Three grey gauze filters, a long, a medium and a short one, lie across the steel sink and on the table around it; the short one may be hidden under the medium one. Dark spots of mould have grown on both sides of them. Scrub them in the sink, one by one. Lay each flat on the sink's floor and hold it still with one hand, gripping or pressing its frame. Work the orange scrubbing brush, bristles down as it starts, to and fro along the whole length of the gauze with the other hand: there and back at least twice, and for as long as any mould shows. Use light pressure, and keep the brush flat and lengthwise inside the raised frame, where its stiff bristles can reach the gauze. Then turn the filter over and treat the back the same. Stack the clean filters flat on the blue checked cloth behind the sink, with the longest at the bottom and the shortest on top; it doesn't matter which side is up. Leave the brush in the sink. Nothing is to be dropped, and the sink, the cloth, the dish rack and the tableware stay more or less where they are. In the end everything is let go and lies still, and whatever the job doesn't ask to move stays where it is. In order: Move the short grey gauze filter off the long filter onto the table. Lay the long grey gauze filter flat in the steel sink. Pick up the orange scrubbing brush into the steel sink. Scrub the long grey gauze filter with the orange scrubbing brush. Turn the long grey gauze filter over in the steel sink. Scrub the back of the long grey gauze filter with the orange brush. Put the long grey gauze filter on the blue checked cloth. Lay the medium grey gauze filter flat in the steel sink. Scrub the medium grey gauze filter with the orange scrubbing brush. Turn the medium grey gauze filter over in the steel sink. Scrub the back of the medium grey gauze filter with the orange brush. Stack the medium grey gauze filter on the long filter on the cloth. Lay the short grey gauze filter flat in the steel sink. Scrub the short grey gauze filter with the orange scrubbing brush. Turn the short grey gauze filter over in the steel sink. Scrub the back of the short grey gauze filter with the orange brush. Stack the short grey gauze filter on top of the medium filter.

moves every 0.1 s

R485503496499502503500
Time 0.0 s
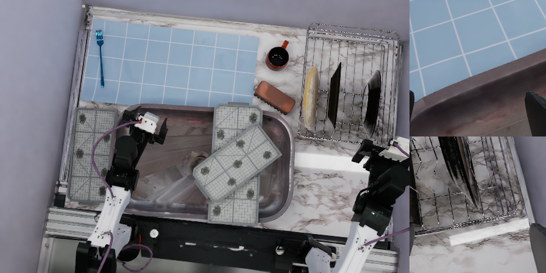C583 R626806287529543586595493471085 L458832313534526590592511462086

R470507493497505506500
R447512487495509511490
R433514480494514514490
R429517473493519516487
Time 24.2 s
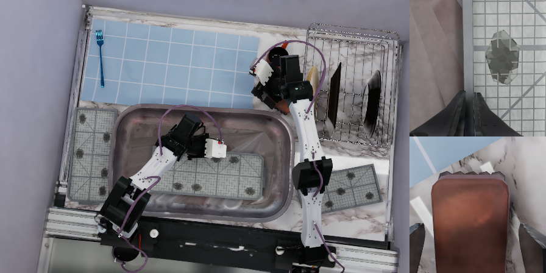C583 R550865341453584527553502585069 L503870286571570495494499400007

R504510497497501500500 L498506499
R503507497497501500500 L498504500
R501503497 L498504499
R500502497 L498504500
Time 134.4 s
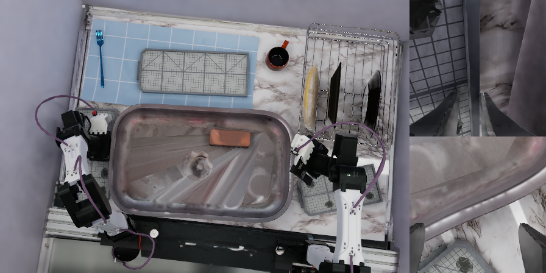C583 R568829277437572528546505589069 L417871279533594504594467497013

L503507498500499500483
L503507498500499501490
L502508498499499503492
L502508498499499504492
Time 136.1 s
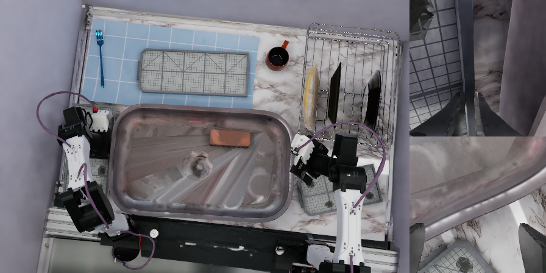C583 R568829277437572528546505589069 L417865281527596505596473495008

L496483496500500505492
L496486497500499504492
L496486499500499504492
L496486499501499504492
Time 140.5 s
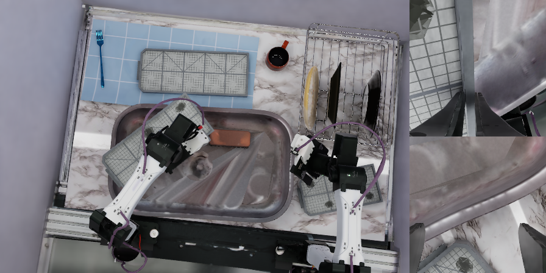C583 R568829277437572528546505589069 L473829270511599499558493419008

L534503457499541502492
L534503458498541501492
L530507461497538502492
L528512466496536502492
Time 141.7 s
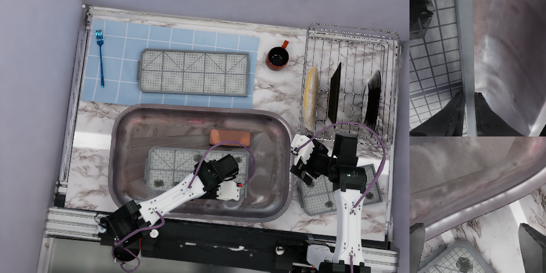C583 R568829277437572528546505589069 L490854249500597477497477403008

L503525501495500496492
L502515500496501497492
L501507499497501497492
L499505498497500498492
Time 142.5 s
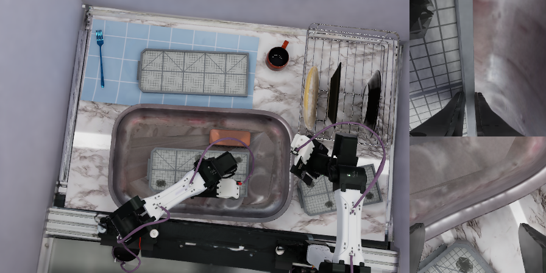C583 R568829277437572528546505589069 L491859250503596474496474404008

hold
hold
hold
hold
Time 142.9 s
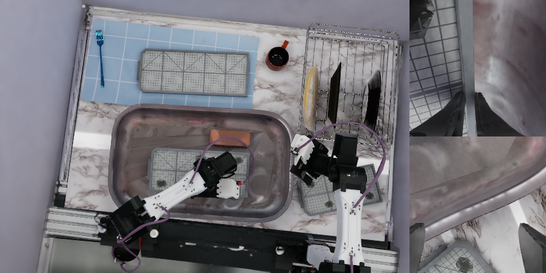C583 R568829277437572528546505589069 L491860249504596473496473404008

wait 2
L500509500499500501492
L501518500497501501492
L501518500497501501492
L502520500496501501492
L503518501
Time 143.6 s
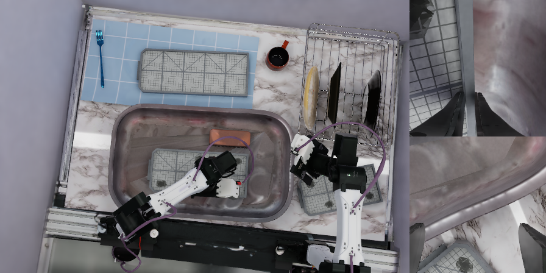C583 R568829277437572528546505589069 L491865249502595470496470405008

L504516500498500500492
L502515500
L501513499
L500512499
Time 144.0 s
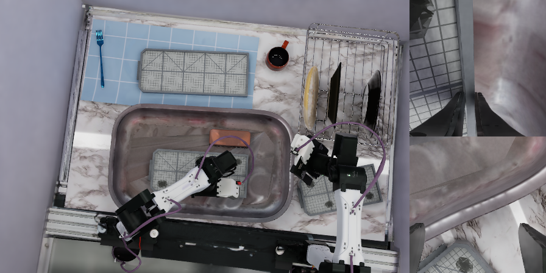C583 R568829277437572528546505589069 L491869249502595469496469405008

L500512499
L500512499
L500512500
L500509500
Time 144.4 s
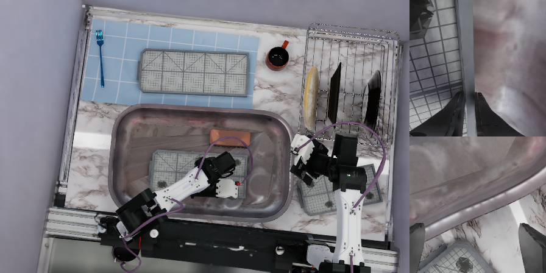C583 R568829277437572528546505589069 L491871249503595469496469405008

L501506500
L500505499
L499505499
L499505499
L499505499
L499505499
L499505499
L499505499
L499502499498500501522
L500499500498500501522
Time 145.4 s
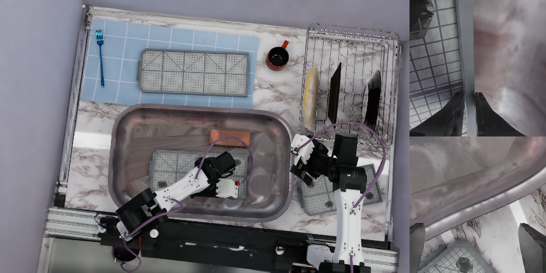C583 R568829277437572528546505589069 L491871248503595468496468405018

L500497500499500501520
L501497505
L501495507503501501500
L501492508503501501500
R489505505501498501500 L501487508503501501500
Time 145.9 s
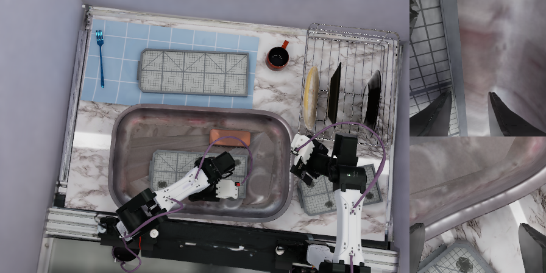C583 R568829277437572528546505589069 L491870247504594466496466406028

R477509510501495502500 L501483507503501501500
R459517518501491504500 L500471505503501501500
R444526523500487506500 L498460504503501502500
R436532527499486507500 L497455505503500502500
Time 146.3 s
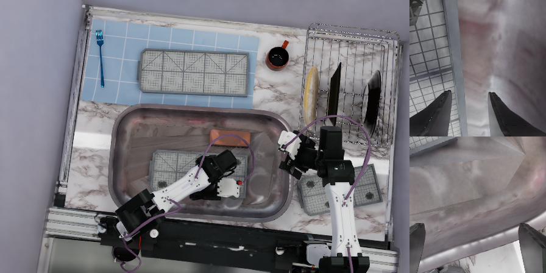C583 R557833282432570523536504593069 L492865249504594466496466406028

R434532529500486508500 L495455504503499502500
R434529531502486508500 L485467508504490503500
R433525532503486509500 L477479511504483505500
R433520535505486509500 L469488518506472507500
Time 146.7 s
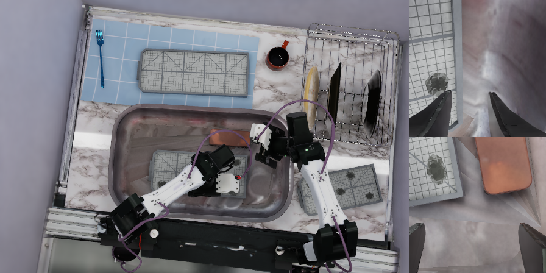C583 R537845289426567509520508598069 L490856252508595469504469405028

R432515536506486510500 L464494521508465509500
R440511531506488509500 L463499523508460509500
R448509525504490508500 L466500526510458508500
R467503515503494506500 L468501528511458508500
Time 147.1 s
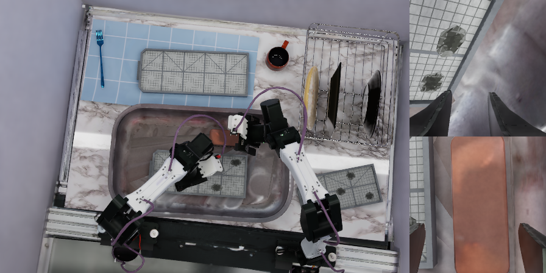C583 R520852297421562502507506600069 L478856257510596476541473413028

R480498509502497504500 L469501529512458508500
R490495504501499503500 L469502530512458508500
R492494502 L468502530512457508500
R493495502 L468502531512457508500
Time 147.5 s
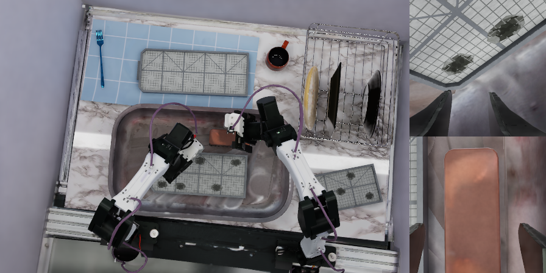C583 R518851298420560501505505600069 L468857264511599487574483435028

R493497501 L468502531512457508500
R494497501 L468502531512457508505
R495499500 L468502531512456508505
R497501500 L470501529512460508500
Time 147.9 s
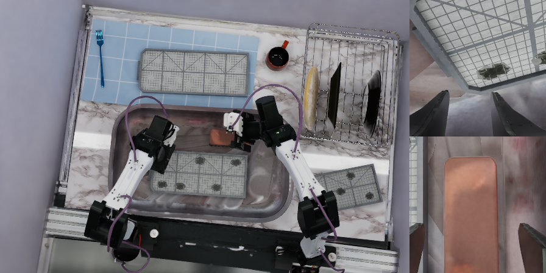C583 R517850299419559502505504600069 L459859270509600497593491465032

R499502500 L473501527511464508500
L483500520509475506500
L490499514507485505500
L495498509506492504500
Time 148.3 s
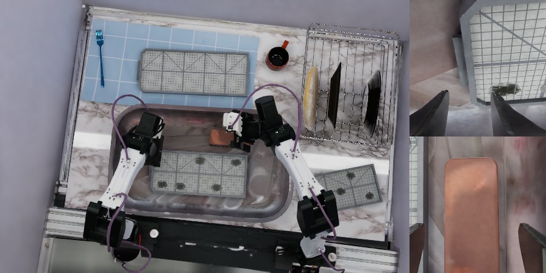C583 R517851299419559501505505600069 L454859275504600504600496491033

L497498507505495503500
L497498506504496503500
L497497506504496503500
L497497505504497503500
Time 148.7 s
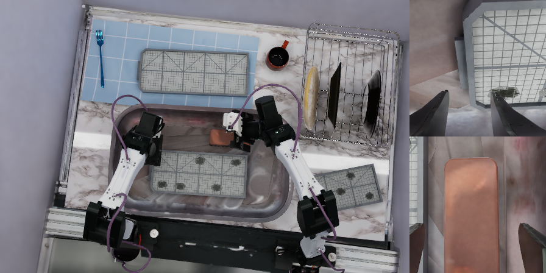C583 R517851299419559501505505600069 L453859276503600505600498494033

L498497504503498502500
L499498503
hold
hold
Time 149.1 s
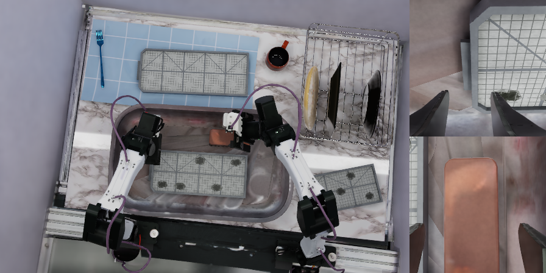C583 R517851299419559501505505600069 L453859277501600508600499496033

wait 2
R497510499 L501506499
R494520499 L502511499
R493531498501499500500 L502516497
R494542495 L502519496
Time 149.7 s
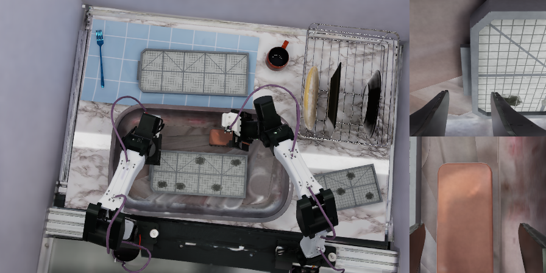C583 R515853300418558502504502600069 L453861276501600509600499496033

R497546494 L502522497
R499540497 L503523499
R500530498 L503522499
R500519498 L503521499
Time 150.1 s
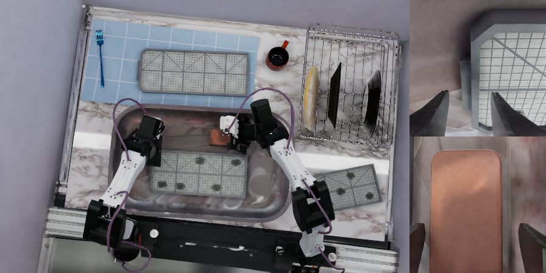C583 R515863299419558501504504600069 L452866276501600509600499497033

R500513497 L503519499
R501510496 L503517499
R501511494 L502516499
R501511493 L502515498
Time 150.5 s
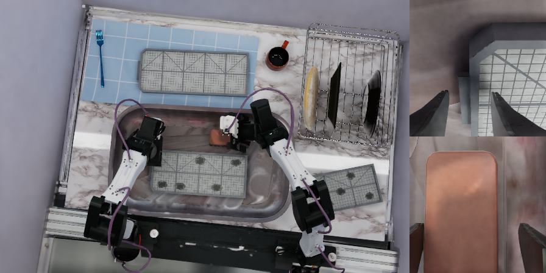C583 R514863300418558502504502600069 L453870276501600509600499497033

R502511493 L502515498
R501510494 L502516497
R501506496 L502515496
R500503499 L501512496
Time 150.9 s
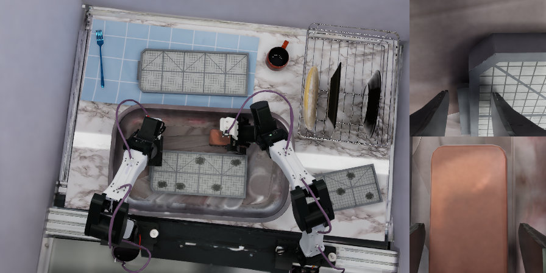C583 R514866298419558501504503600069 L453872277501600510600499497033

R501502500 L501510496
R501502500 L501510496
L501510496
L502510496
L501510496
L501510496
L501510496
R501501500500501499460 L501510496
R501500500500501499460 L501510496
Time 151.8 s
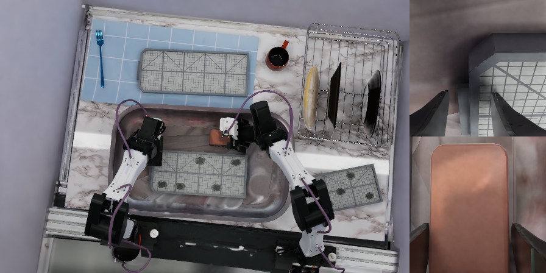C583 R514866298419558501504504600055 L453872277501600510600499497033

R501500500500500500460 L501510496
R501500500500500500460 L501510496
R501500500500500500460 L501510496
R500500500500500500460 L501510496
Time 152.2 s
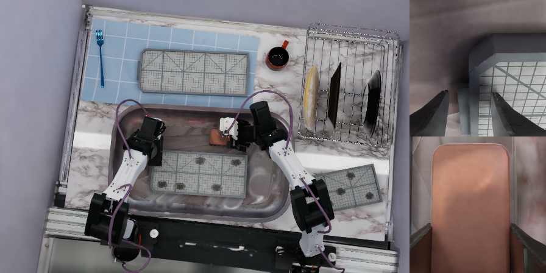C583 R514866298419558501504504600051 L453872277501600510600499497033

L501510496
L501510496
R501485500 L501510496
R500470500 L501510496
R500453499 L501510496
R499435498 L501510496
R495428489 L501510496
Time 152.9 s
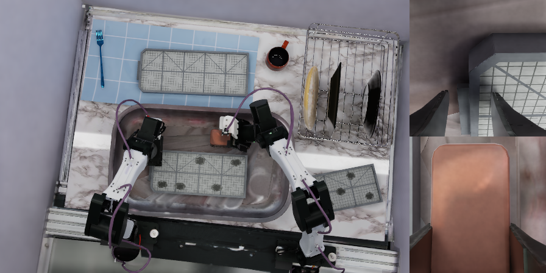C583 R515862297421561499505508600051 L453872277501600510600499497033

R491426480504499503490 L501510496
R485440459504499503490 L501510496
R481456443502499503490 L501510496
R480475429 L501510496
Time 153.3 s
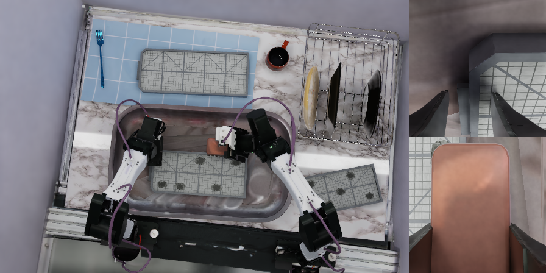C583 R512849284421561498503507600051 L453872277501600510600499497033

R478482429502500502490 L501510496
R480487447505501504490 L501510496
R482490464506503505490 L501510496
R486501486507504506490 L501510496
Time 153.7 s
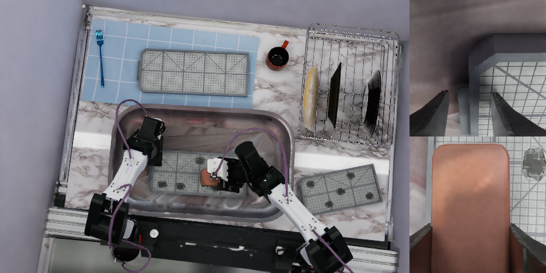C583 R507851262422562494500510600051 L453872277501600510600499497033

R489512498507504505490 L501510496
R491516506507503505490 L501510496
R491515510507502506490 L501510496
R490510512507501506490 L501510496
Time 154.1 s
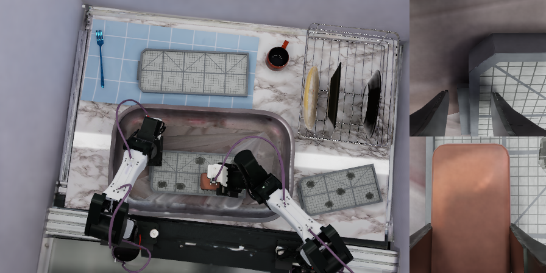C583 R507860260422563497503508600051 L453872277501600510600499497033

R490508511506500506490 L501510496
R491505511505500505490 L501510496498501500467
R491503510505500505490 L501510496498501500467
R493502508504500504490 L498510496498501502478
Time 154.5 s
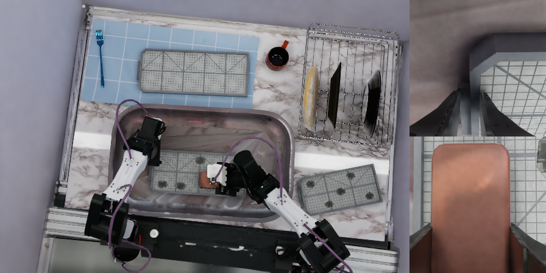C583 R506863261420561499503506600051 L453872277501599510600499496015

R495501506503500503490 L500511495497501501485
R496500505502500502490 L501511495497501500485
R496500505 L501511495497501500485
R496500505 L501510495
R496500505 L501511495
